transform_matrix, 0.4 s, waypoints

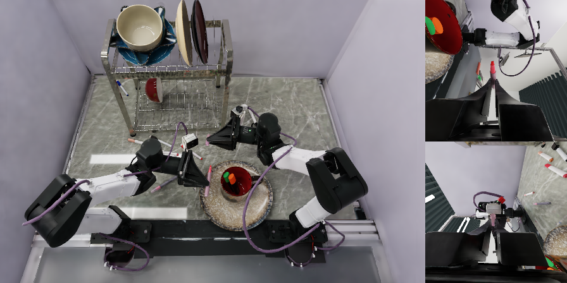R 254 -2 234, 19 98 -1, -2 -1 -100, 10. L 107 13 225, -17 -99 -2, 3 -2 100, 10. Camera -184 8 956, 51 -2 -86, -1 -100 2
right matrix: 0.981 -0.020 0.191 0.254 -0.191 -0.011 0.981 -0.002 -0.018 -1.000 -0.014 0.234; gripper: 0.010
left matrix: 0.985 0.032 -0.167 0.107 -0.167 -0.021 -0.986 0.013 -0.035 0.999 -0.016 0.225; gripper: 0.010

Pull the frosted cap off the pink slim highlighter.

right matrix: 0.978 -0.028 0.208 0.260 -0.208 -0.011 0.978 -0.006 -0.025 -1.000 -0.017 0.234; gripper: 0.000
left matrix: 0.980 0.012 -0.199 0.100 -0.198 -0.008 -0.980 0.016 -0.014 1.000 -0.006 0.230; gripper: 0.000
